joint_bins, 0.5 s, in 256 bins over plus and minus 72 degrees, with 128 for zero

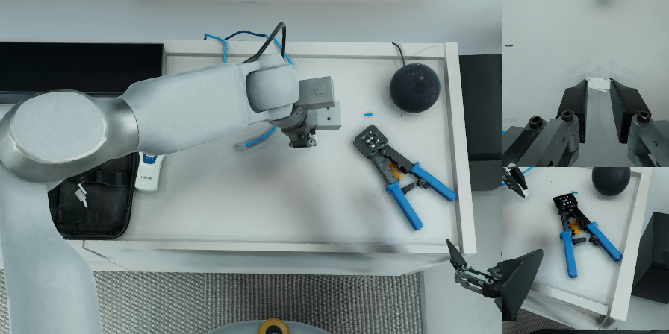R joints -119 71 72 137 26 -28 -34, 308 -319 161, 80 25 -55, 30 -95 0, 98. L joints -29 -78 93 -75 -68 30 27, 510 -69 24, 2 -34 -94, -100 -5 -1, 21. Camera 156 47 1091, 27 0 -96, 2 -100 0

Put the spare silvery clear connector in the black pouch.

128 128 128 128 128 128 128 255 123 128 130 126 124 128 128 0
